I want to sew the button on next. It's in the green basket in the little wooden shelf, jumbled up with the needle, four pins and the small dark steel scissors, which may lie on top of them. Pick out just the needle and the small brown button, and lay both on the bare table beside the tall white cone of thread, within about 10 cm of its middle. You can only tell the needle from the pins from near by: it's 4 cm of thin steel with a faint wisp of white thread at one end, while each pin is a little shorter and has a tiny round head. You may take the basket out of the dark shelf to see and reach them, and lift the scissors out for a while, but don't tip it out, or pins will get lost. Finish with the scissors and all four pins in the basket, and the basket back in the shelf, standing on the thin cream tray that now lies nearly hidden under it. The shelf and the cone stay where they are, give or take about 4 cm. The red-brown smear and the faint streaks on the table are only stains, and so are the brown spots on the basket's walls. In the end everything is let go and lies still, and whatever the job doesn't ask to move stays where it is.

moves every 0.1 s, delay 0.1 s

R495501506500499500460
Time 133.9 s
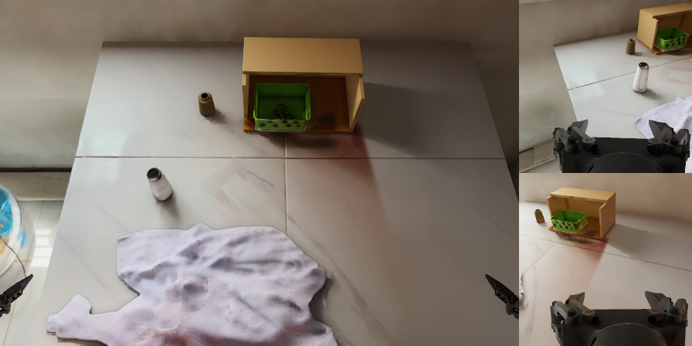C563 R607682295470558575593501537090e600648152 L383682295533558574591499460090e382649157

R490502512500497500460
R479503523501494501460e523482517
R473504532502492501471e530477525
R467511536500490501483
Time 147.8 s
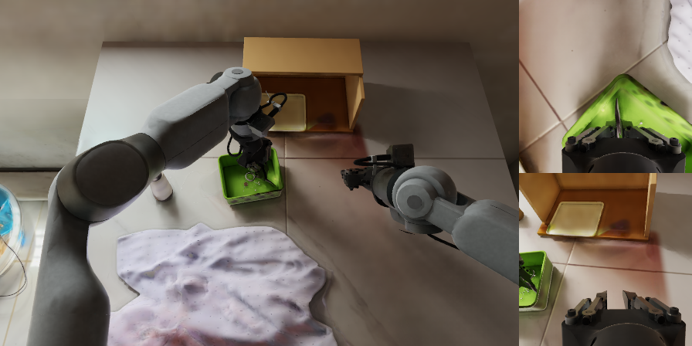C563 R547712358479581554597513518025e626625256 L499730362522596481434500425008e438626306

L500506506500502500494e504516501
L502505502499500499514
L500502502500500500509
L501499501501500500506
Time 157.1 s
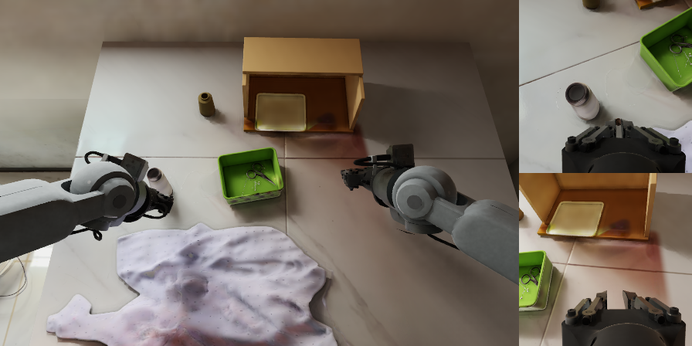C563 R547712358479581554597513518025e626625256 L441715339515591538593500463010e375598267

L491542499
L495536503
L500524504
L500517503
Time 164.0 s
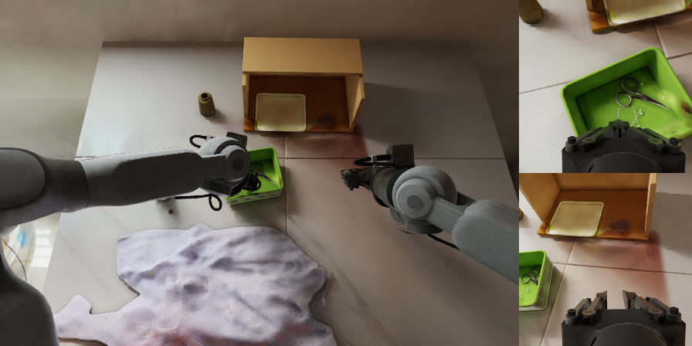C563 R547712358479581554597513518026e626625256 L485726359508594534597501476001e409614299

L503464501
L502470501
L501478501
L500489500
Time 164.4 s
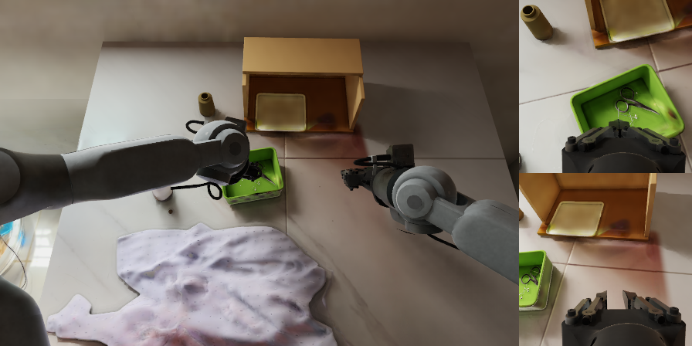C563 R547712358479581554597513518026e626625256 L485715359508594534597500476001e406610297

L501494501
L500498500
hold
L500498500
L501498500
hold
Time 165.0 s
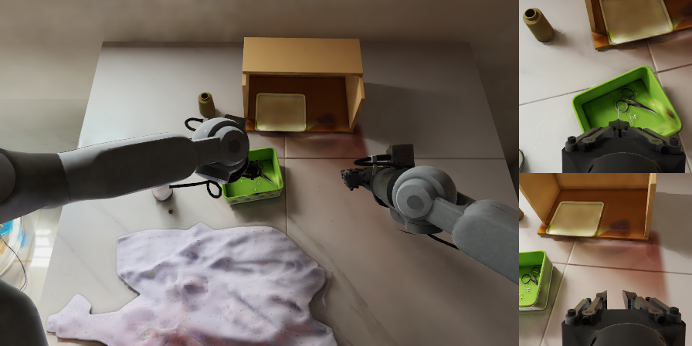C563 R547712358479581554597513518026e625625256 L485714359508594534597500476001e405609296

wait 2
R494499499500500500506 L493500497501498500500
R488499498500499500506 L485499493501497500500
R474498497500499500505 L471500485501494500500
R465498496 L461500480501492500500
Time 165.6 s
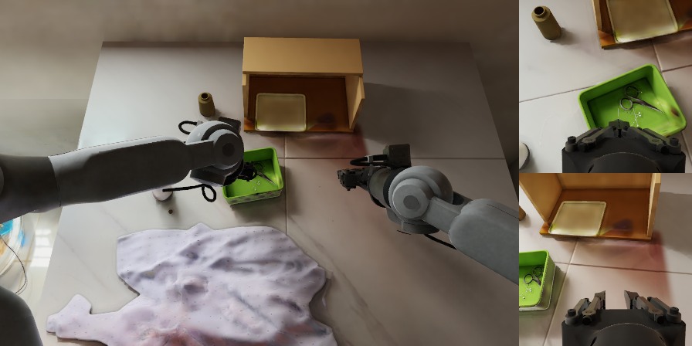C563 R543711357480581554598513517031e623624260 L479713357507593537598500481001e399609293

R454498493 L453501473501491500500
R449498492 L451500472501490500500e455510468
R445497492 L450502471501490500500e455514465
R445497492 L453504471502490499500
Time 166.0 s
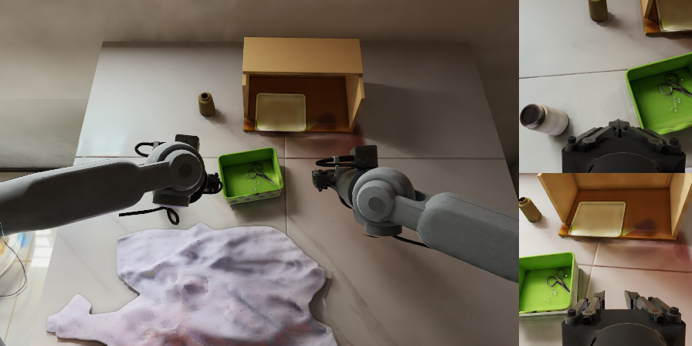C563 R525710356480581554598513517031e616623271 L458713349501592540600500496001e385611283

R453505497 L465522482501493500500
R461513503 L477540493500496500500
R478516507 L489543499
R488514507 L493537503
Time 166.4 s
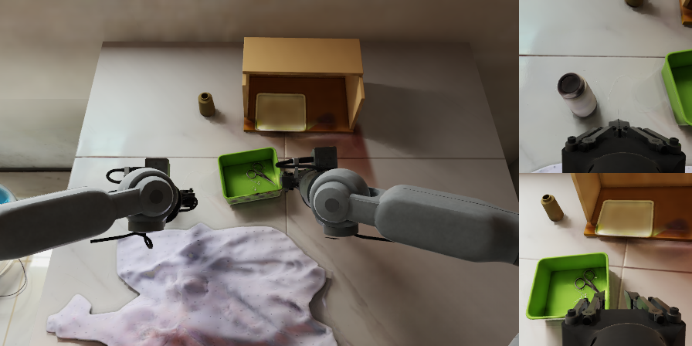C563 R512713357479581554597513518031e607623281 L448722345499591541600500503001e377615277

R496508505 L498524505e504515508
R498504501 L498518503e502513505
L499509502500500500514
L499504501500500500509
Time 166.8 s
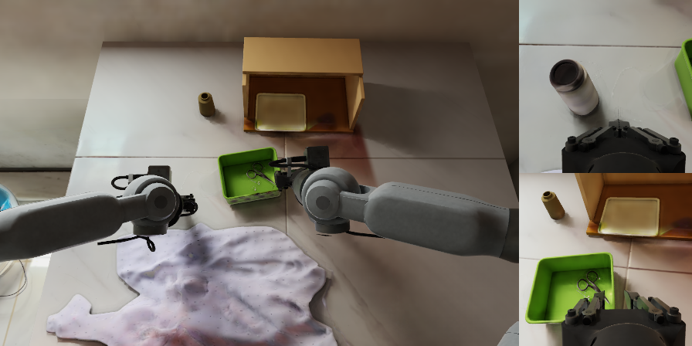C563 R510715359479581554597513519031e604624284 L447731346499591541600500503003e378621279

L500501500500500500506
hold
hold
hold
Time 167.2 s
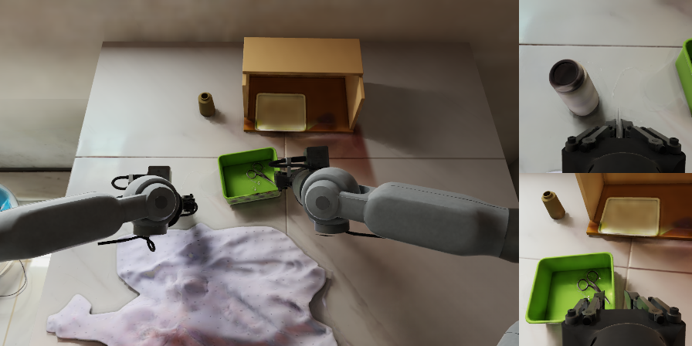C563 R509716359479581554597513519031e604624285 L447731346499591541600500503009e377620279

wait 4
R498507503 L500493498
R497513507 L501484495
R495522511 L502470485
R493527515 L503462475
R494525513 L505461469
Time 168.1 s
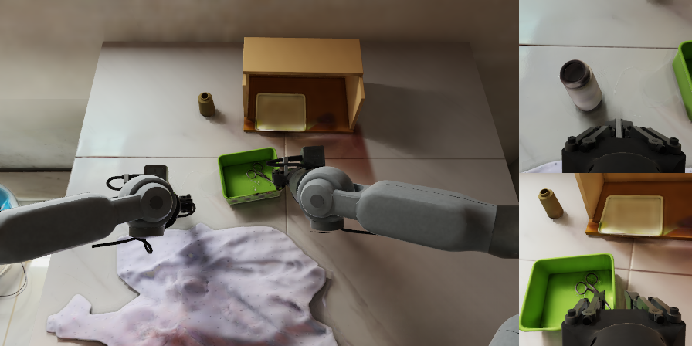C563 R508723364478581554597513519031e601627287 L446722341498591541600500505009e374617275

R495521510 L506462467
R497511505500500500468 L505471474
R499504501500500500468 L504479482
R499500500500499500479 L501490490e495503493
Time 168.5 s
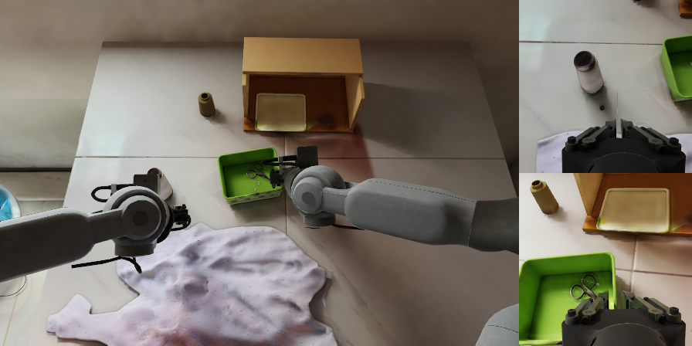C563 R507728366479581554597513519002e598629290 L447710330498591541600500504009e370614268

L501495497e497505497
R500493500
R500487500
R504480501500501500498
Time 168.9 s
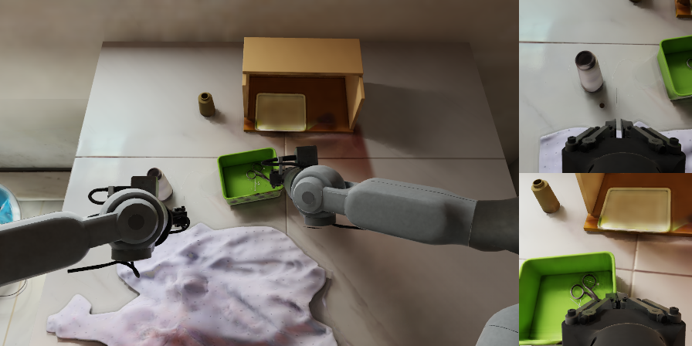C563 R506727365479582553597513519003e599629289 L448709330499591541600500504009e369614267

R508476502501503500498
R521482502501507501498
R532490501501510501498
R538496501500511500498
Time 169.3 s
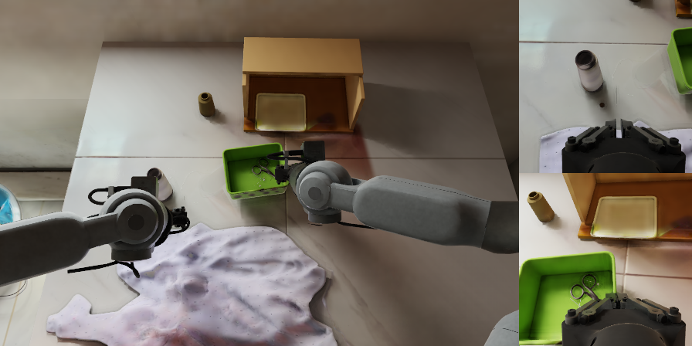C563 R514721365483581556599513511003e602627286 L448709330499591541600500503009e369614267

R537498500500510500498
R529498500500508500498
R521498500500506500498 Le499506500
R510497501501503501498 Le499506500
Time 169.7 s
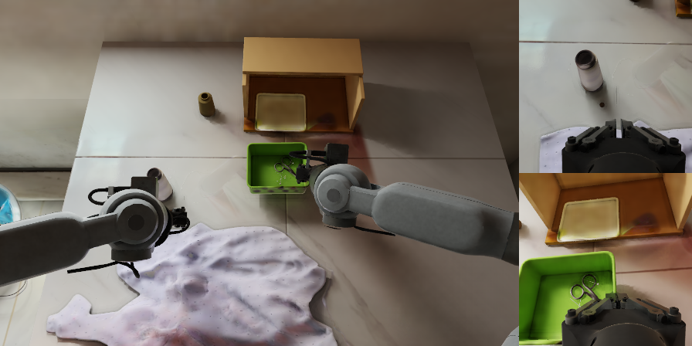C563 R525721365490582557599513499003e607627282 L447709330498591541600500504009e369615267

R504498500
hold
hold
hold
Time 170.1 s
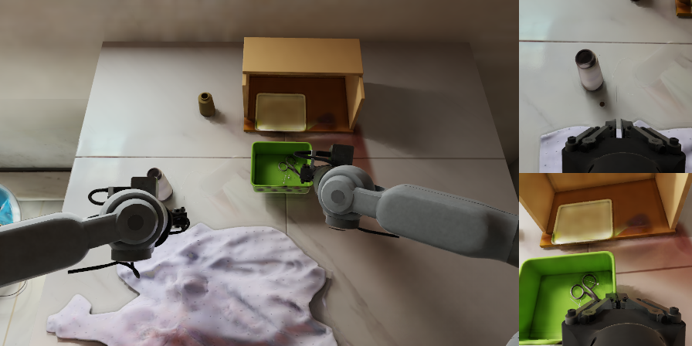C563 R527721365490581557599513498003e608627281 L448709330499591541600500503009e368616267

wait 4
R500499507
R500499513
R500499524
R498499531
R498499539
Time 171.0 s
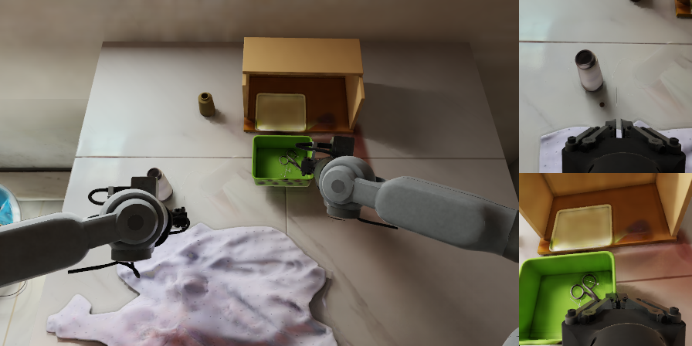C563 R527721371490581557599513499003e606627283 L448709330499591541600500503009e368616267

R497500541
R498500543
R497500543
R497500543
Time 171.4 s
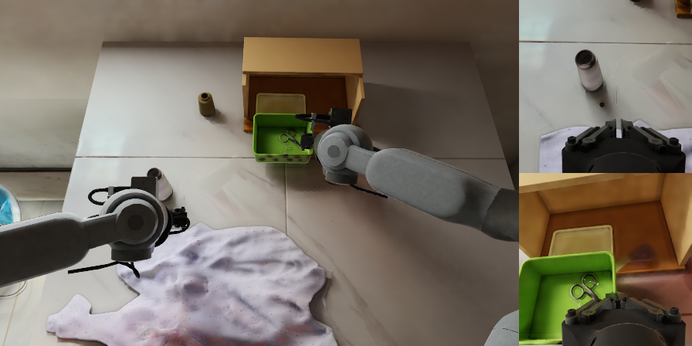C563 R528720390490581558599513499003e598627289 L448709330499591541600500503009e368616267

R497500543
R497500543
R497501542
R497503534
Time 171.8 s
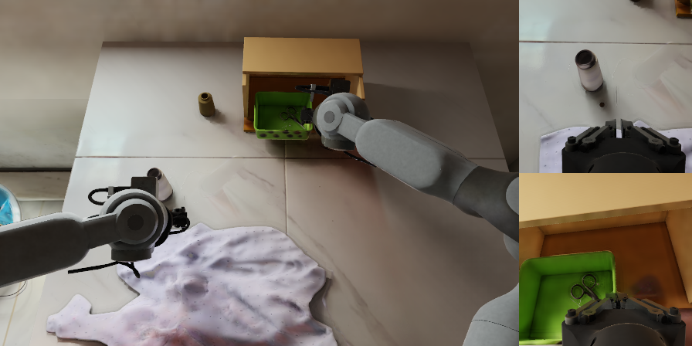C563 R528720407490581557599513499003e589628295 L448709330499591541600500503009e368616267

R497504527
R497508514
R497511504
R497509499
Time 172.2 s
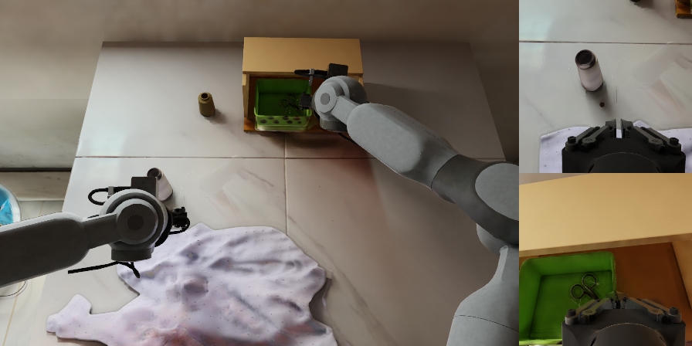C563 R528722414490581558599513498003e583630298 L448709330499591541600500503009e368616267

R498504499
hold
hold
R499501500499500499524
R499501500499500499524
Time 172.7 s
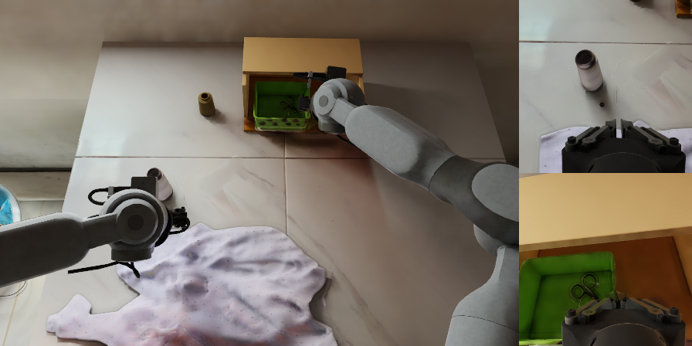C563 R528723414490581558599513498004e583631299 L448709330499591541600500503009e368616267

R499501499500500500519
R501501499500500500506
hold
hold
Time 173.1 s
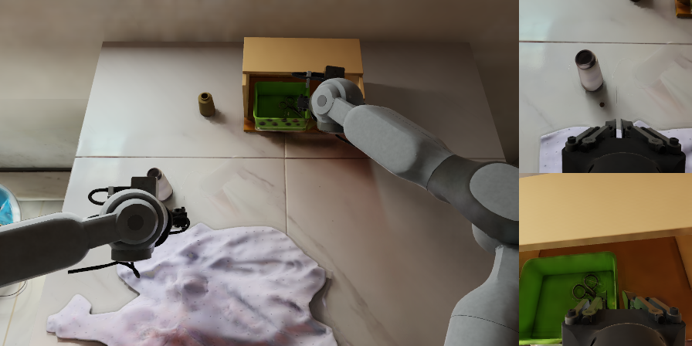C563 R527723414490581557599513499025e583630298 L448709330499591541600500503009e368616267

hold
R502495496
R502489492
R504477483
R505468477
R511466468
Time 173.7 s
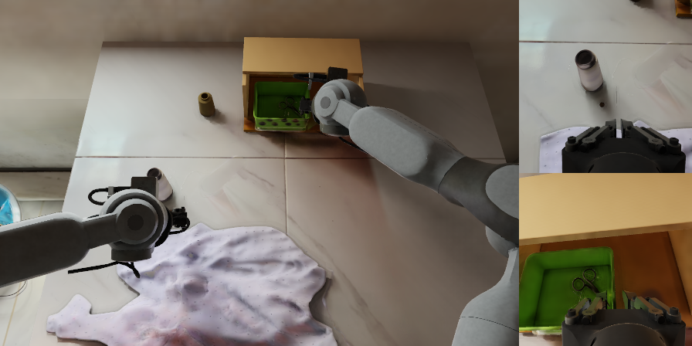C563 R529719408491582557599512498025e588628296 L448709330499591541600500503009e368616267

R516469461
R519475460
R518478463
R513484473
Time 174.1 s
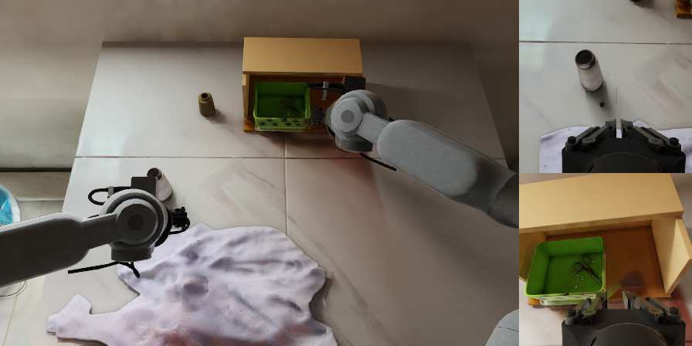C563 R535708391491582557599512499025e601622286 L448709330499591541600500503009e368616267

R509489481
R505494491
R501496497
R500498500
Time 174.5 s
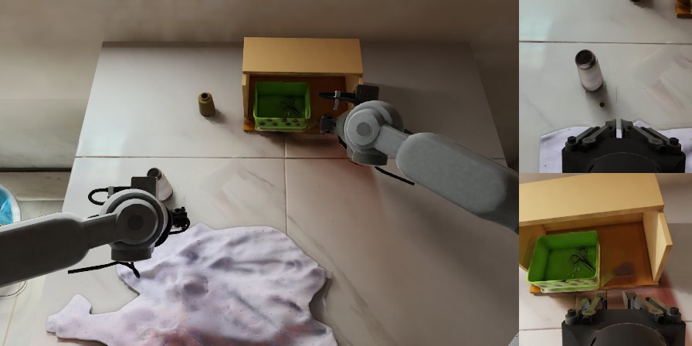C563 R537705387490582557599513499025e607620281 L448709330499591541600500503009e368616267

hold
hold
hold
hold
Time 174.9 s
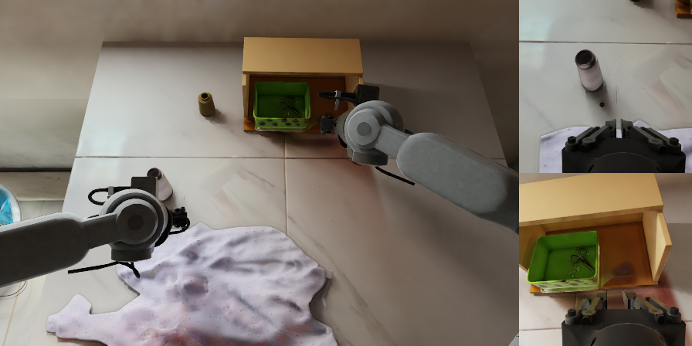C563 R537705386490582557599513498025e607620281 L448709330499591541600500503009e368616267

hold
hold
hold
hold
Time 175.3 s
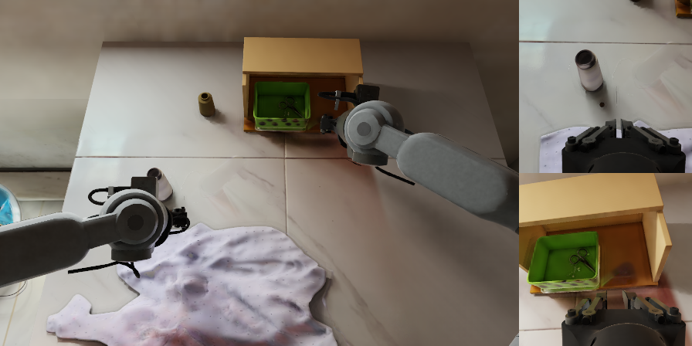C563 R537705387490581557599513498025e607620281 L448709330499591541600500503009e368616267

hold
hold
hold
hold
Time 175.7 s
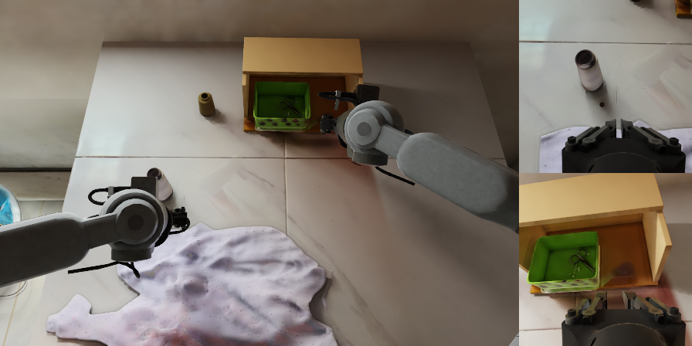C563 R537705386490581557599513498025e607620281 L448709330499591541600500503009e368616267

done
